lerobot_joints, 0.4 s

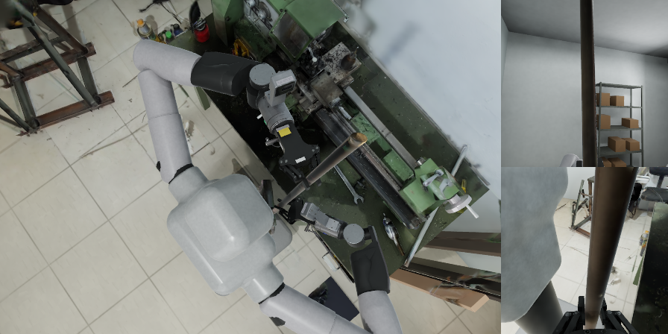R joints -70 115 43 -123 63 -12 53, 183 -34 205, -41 81 -42, 90 42 -7, 16. L joints 62 118 -94 -121 -130 8 -41, 214 -35 658, -26 -93 25, -96 28 5, 18. Camera 64 -27 1329, 11 13 -99, 79 -62 0
{"right_j1.pos": -69.6, "right_j2.pos": 115.0, "right_j3.pos": 43.1, "right_j4.pos": -122.6, "right_j5.pos": 63.2, "right_j6.pos": -11.9, "right_j7.pos": 52.6, "right_grip.pos": 23, "left_j1.pos": 61.9, "left_j2.pos": 117.9, "left_j3.pos": -93.9, "left_j4.pos": -120.7, "left_j5.pos": -129.6, "left_j6.pos": 7.8, "left_j7.pos": -40.9, "left_grip.pos": 26}

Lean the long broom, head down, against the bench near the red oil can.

{"right_j1.pos": -69.5, "right_j2.pos": 115.1, "right_j3.pos": 43.0, "right_j4.pos": -122.5, "right_j5.pos": 63.3, "right_j6.pos": -11.9, "right_j7.pos": 52.8, "right_grip.pos": 85, "left_j1.pos": 62.0, "left_j2.pos": 117.9, "left_j3.pos": -93.8, "left_j4.pos": -120.7, "left_j5.pos": -129.3, "left_j6.pos": 7.8, "left_j7.pos": -40.9, "left_grip.pos": 0}
